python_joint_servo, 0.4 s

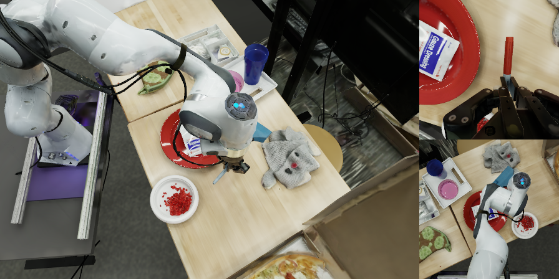R joints 7 19 -28 -108 9 124 109, 580 -208 82, -3 0 -100, 71 -71 -2, 11. Camera 504 -529 915, 3 45 -89, 100 -7 -1
arm.servo_j([0.114, 0.335, -0.490, -1.882, 0.154, 2.158, 1.906])
arm.gripper.move(0.011)

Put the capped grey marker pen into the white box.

arm.servo_j([0.198, 0.207, -0.451, -2.040, 0.098, 2.237, 1.903])
arm.gripper.move(0.000)
